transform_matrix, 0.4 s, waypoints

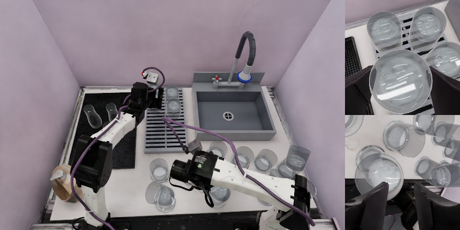R 163 -120 192, 49 -34 -80, 32 -78 53, 37. L 552 127 171, 88 -27 -40, -29 -96 0, 70. Camera -85 46 934, 57 -1 -82, 0 -100 1
right matrix: 0.809 0.323 0.490 0.163 0.520 -0.783 -0.342 -0.120 0.274 0.532 -0.802 0.192; gripper: 0.037
left matrix: 0.379 -0.290 0.879 0.552 -0.115 -0.957 -0.266 0.127 0.918 -0.001 -0.396 0.171; gripper: 0.070

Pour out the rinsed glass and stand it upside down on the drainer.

right matrix: 0.814 0.308 0.493 0.165 0.503 -0.798 -0.332 -0.133 0.291 0.518 -0.805 0.169; gripper: 0.036
left matrix: 0.385 -0.297 0.874 0.571 -0.118 -0.955 -0.273 0.124 0.915 0.002 -0.402 0.126; gripper: 0.029
